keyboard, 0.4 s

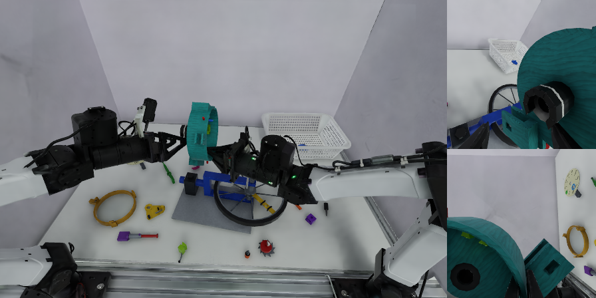R -27 390 431, -87 6 50, 6 100 -3, 8. L -113 354 429, 78 24 57, 61 -48 -63, 54. Camera 666, 2 66 75, 100 -2 0

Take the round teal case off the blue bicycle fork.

R> d21 f2 s12 k1 q1 j9 x8 L> d23 r25 s25 k5 e2 l15 x1
